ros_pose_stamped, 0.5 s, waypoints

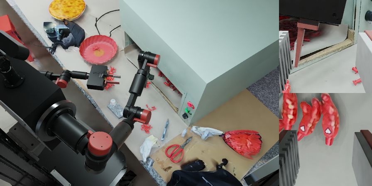R 552 -167 77, 19 3 -98, -88 -45 -18, 27. L 426 -67 152, 50 -87 -1, -87 -50 -1, 33. Camera -122 -639 1248, 43 33 -84, 61 -79 0
right_pose: {position: {x: 0.5524, y: -0.1667, z: 0.0774}, orientation: {x: -0.848, y: 0.522, z: -0.072, w: 0.064}}
right_gripper: {position: 0.0266}
left_pose: {position: {x: 0.4260, y: -0.0670, z: 0.1524}, orientation: {x: 0.613, y: -0.358, z: 0.612, w: 0.349}}
left_gripper: {position: 0.0332}

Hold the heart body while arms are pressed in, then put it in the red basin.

right_pose: {position: {x: 0.5508, y: -0.1567, z: 0.0623}, orientation: {x: -0.847, y: 0.522, z: -0.072, w: 0.065}}
right_gripper: {position: 0.0173}
left_pose: {position: {x: 0.4273, y: -0.0662, z: 0.1506}, orientation: {x: 0.589, y: -0.396, z: 0.634, w: 0.307}}
left_gripper: {position: 0.0333}
